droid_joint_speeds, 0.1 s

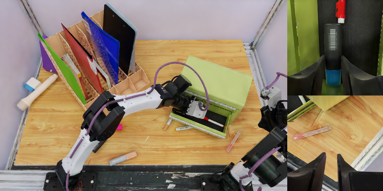R joints -50 80 66 -73 -36 -84, 207 -441 147, 47 35 -81, 59 -81 -1, 21. L joints -53 131 101 -20 23 61, 314 -180 54, 3 -71 -71, -83 37 -41, 27. Camera -167 7 972, 51 1 -86, 2 -100 -1

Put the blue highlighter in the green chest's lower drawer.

[0.00, 0.00, 0.00, 0.00, 0.00, 0.00, 0.76, 0.00, 0.00, -0.01, 0.03, -0.01, -0.02, 0.57]
